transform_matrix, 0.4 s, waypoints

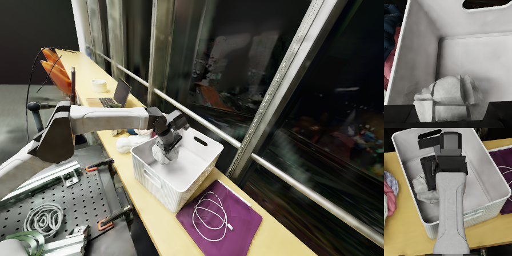R 564 43 123, 50 38 -78, 40 -90 -19, 28. Camera 300 -398 566, 59 65 -49, 80 -56 21
matrix: 0.767 0.400 0.502 0.564 0.217 -0.897 0.384 0.043 0.604 -0.186 -0.775 0.123; gripper: 0.028

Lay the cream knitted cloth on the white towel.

matrix: 0.640 0.484 0.597 0.545 0.248 -0.865 0.436 0.056 0.728 -0.131 -0.673 0.228; gripper: 0.000
